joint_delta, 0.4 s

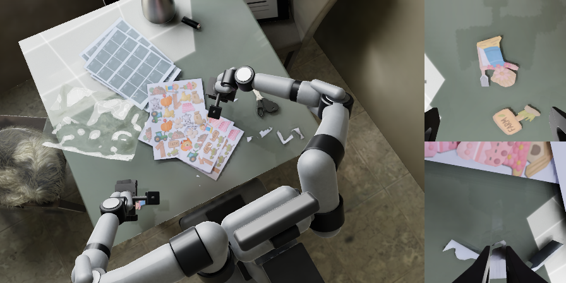R joints -43 42 -58 -94 -37 -5 -74, 458 -133 45, 1 -1 -100, 69 73 0, 12. L joints -66 80 -99 -111 -19 4 -42, 265 318 56, 1 0 -100, -91 41 -1, 86. Camera 33 128 1391, 21 -11 -97, -46 -89 0

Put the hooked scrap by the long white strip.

R521483499530478482521488 L500500500500500500500501
